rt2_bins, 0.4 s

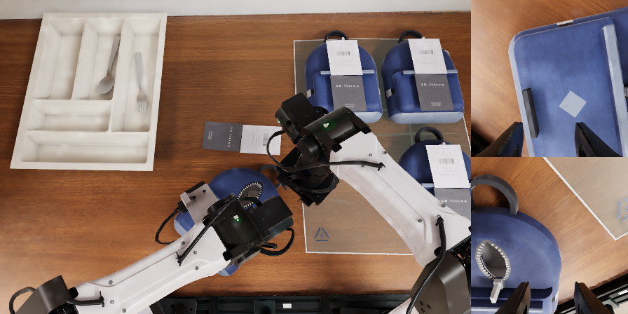R 250 -43 136, -14 13 -98, -64 -77 -1, 32. L 164 121 128, 21 28 -94, 61 -78 -9, 36. Camera 59 55 896, 32 3 -95, 5 -100 -2

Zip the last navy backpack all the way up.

0 123 168 127 128 128 128 168 121 134 118 126 116 151 156
